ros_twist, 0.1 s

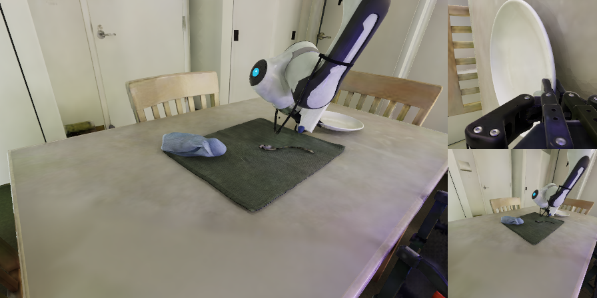R 569 -249 27, -14 -83 -54, 8 53 -84, 7. Camera 190 508 322, 67 -58 -47, -64 -77 4

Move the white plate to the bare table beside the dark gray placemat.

twist: {linear: {x: 0.000, y: 0.000, z: 0.000}, angular: {x: 0.00, y: 0.00, z: 0.00}}
gripper: {position: 0.023}
